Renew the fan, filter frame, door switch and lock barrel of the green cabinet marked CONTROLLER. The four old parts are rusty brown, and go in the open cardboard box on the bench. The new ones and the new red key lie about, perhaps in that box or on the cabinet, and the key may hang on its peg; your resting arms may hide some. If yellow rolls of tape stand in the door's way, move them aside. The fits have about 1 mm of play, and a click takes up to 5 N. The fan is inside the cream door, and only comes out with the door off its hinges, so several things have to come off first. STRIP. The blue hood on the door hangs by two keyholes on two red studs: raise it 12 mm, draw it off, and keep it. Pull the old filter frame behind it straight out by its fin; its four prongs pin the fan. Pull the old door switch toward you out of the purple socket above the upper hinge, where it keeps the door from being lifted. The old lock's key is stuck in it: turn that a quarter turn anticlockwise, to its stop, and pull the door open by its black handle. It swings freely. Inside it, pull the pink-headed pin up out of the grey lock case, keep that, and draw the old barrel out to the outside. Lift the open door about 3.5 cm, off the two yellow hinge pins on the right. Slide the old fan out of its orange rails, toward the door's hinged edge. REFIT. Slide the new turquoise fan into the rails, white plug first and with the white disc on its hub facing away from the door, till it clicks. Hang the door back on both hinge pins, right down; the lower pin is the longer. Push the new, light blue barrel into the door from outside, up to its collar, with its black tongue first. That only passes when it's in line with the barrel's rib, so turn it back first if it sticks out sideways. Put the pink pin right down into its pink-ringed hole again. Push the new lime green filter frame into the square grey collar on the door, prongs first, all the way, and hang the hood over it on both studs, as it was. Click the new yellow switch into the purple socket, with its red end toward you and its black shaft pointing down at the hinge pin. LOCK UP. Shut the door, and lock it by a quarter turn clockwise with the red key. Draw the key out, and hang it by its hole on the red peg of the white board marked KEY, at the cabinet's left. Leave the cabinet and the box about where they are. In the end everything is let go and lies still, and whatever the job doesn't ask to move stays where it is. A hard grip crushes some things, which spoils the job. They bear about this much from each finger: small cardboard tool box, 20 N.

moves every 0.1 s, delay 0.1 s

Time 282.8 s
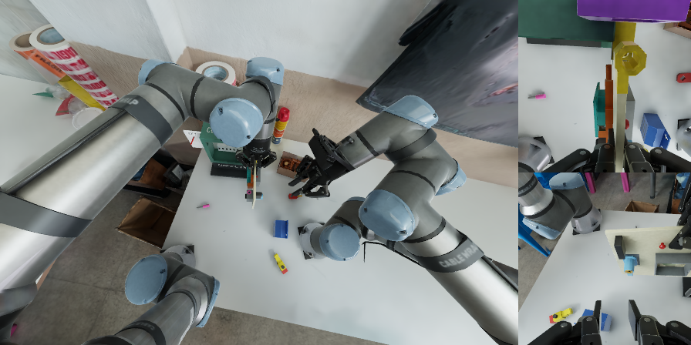C567 R531616281444578472485524596032 L502629299499596472600501500007

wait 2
L500501500
L500502500
L500504501
L500505500
L500505501
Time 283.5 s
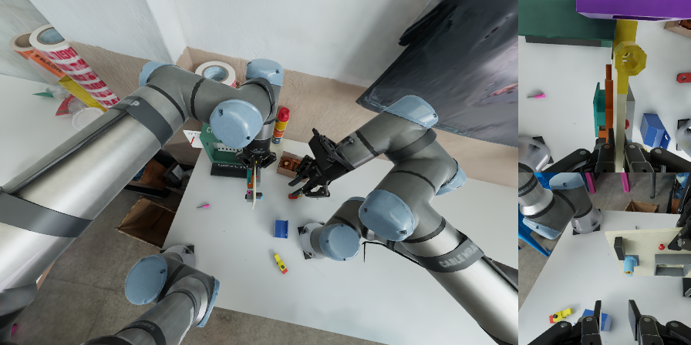C567 R531616281444578472485524596032 L502630299499596472600501500007

L500506501
L500506501
L500507500
L500506500
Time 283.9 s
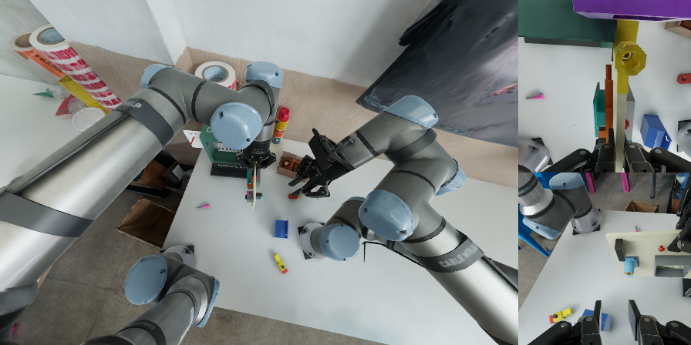C567 R531616281444578472485524596032 L502631299499596472600501500007

L500506500
L500505500
L500505500
L500505500
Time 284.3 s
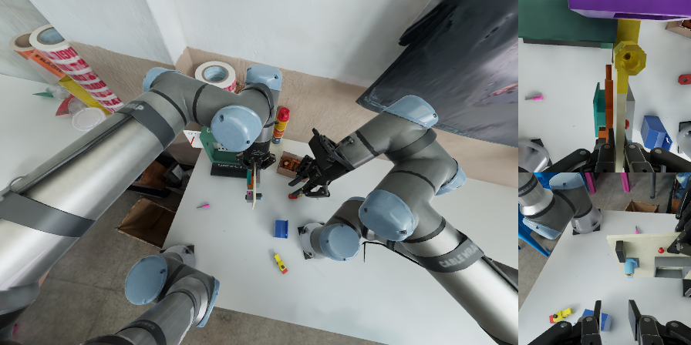C567 R531616281444578472485524596032 L502632299499596472600501500007

L500505500
L500505500
L500504500
L500504500
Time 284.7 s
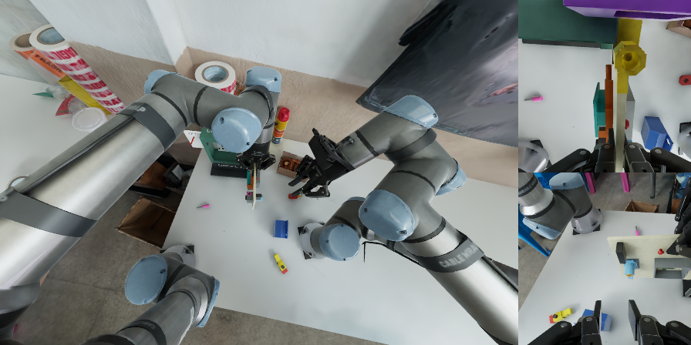C567 R531616281444578472485524596032 L502633299499596472600501500007

L500504500
L500504500
L500504500
L500504500
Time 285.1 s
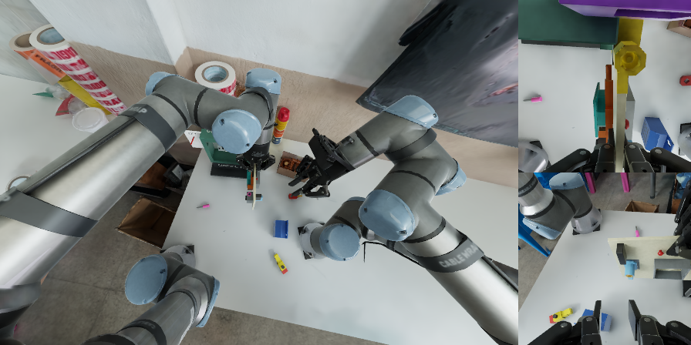C567 R531616281444578472485524596032 L502634299499596472600501500007

L500504500
L500504500
L500503500
L500502500
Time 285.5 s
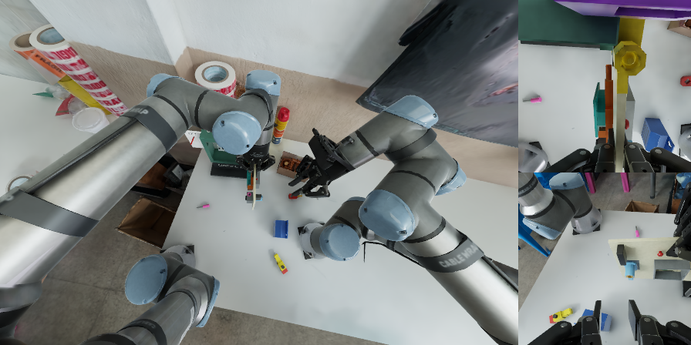C567 R531616281444578472485524596032 L502635299499596472600501500007

hold
hold
hold
L500501500499500500525
L500501500499500500525
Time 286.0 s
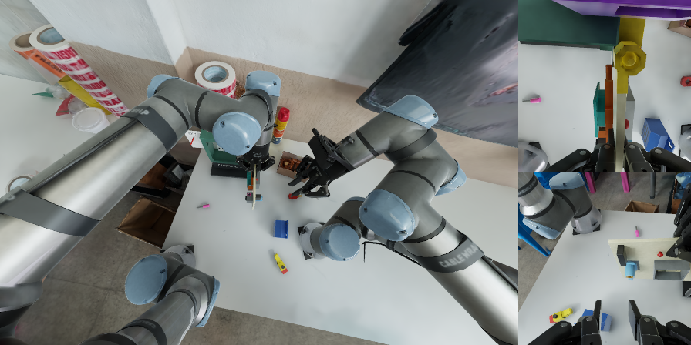C567 R531616281444578472485524596032 L502635299499596472600501500007

L500501500499500500525
L500500500499500500525
L500499500500500500516
L500499501
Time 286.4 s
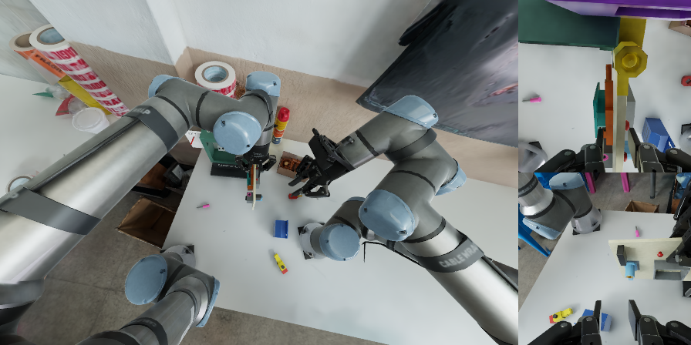C567 R531616281444578472485524596032 L502636299499596471600501500032

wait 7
L500494501
L500488503
L500484504
L500481505500501500500
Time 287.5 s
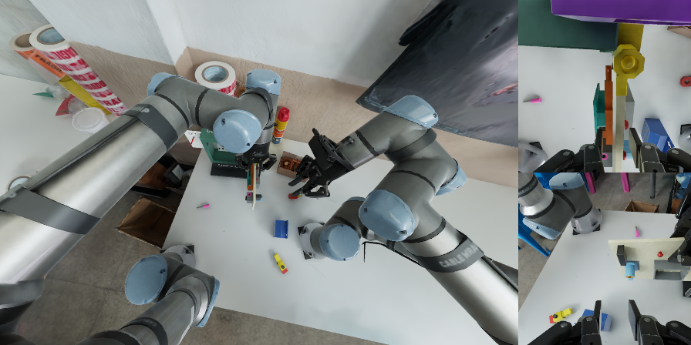C567 R531616281444578472485524596032 L502634300499596472600501500032

L500479506501503500500
L501478507501504499500
L501478507501505499500
L501482505501504499500
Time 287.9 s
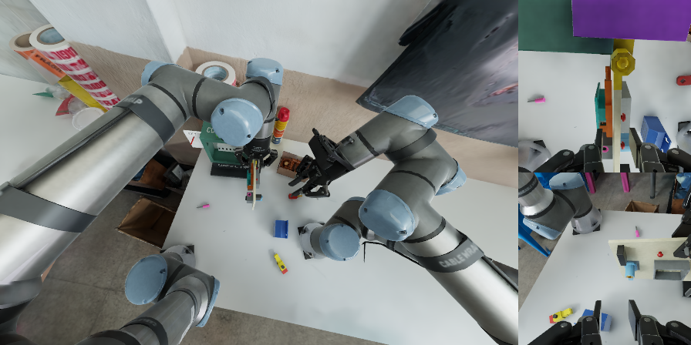C567 R531616281444578472485524596032 L503629301499596473600501498032

L500482505502507499500
L500482506503509499500
L500480506504512498500
L500479506504513498500
